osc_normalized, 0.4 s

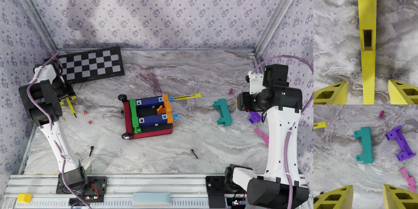R 242 -334 257, 46 1 -89, 2 -100 0, 32. L 407 444 15, 1 0 -100, 52 -85 0, 42. Camera -170 -2 953, 50 0 -86, 0 -100 0

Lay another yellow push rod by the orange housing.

[0.000, 0.000, 0.000, 0.000, 0.000, 0.000, 0.30, 0.002, 0.001, -0.002, -0.004, 0.007, 0.000, 1.00]
